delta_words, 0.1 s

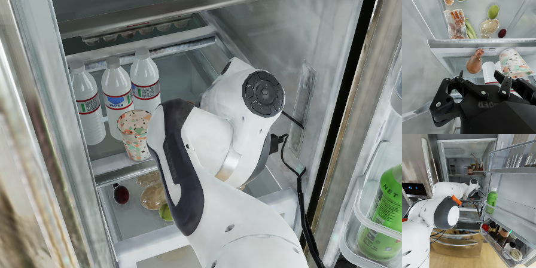R -11 661 742, -28 71 65, -93 -3 -37, 88. Camera 950, 0 69 72, 100 0 0

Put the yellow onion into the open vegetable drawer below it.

R left 11 down 26 away 32 tipnear 1 cw 2
